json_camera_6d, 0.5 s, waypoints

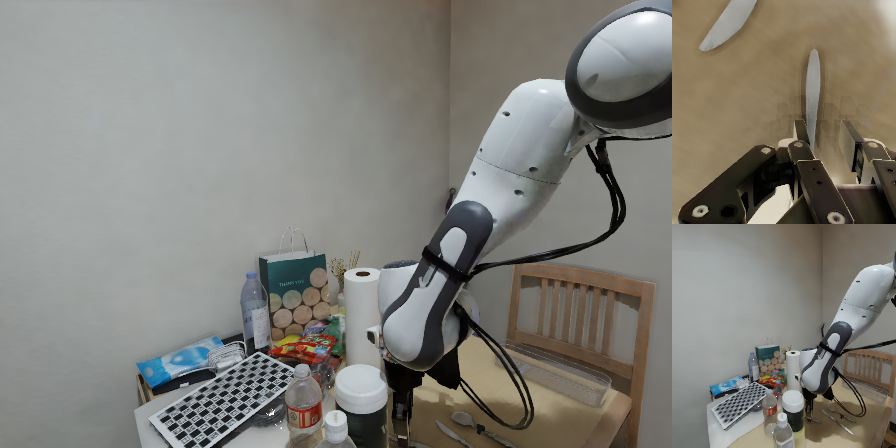R 134 414 642, 5 99 12, -31 13 -94, 30. Camera 539, -4 -99 -15
{"arm": {"position": [0.134, 0.414, 0.642], "rotation": [0.950, -0.006, -0.313, -0.310, 0.127, -0.942], "gripper": 0.030}}

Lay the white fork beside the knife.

{"arm": {"position": [0.131, 0.425, 0.651], "rotation": [0.950, 0.008, -0.311, -0.309, 0.147, -0.940], "gripper": 0.030}}
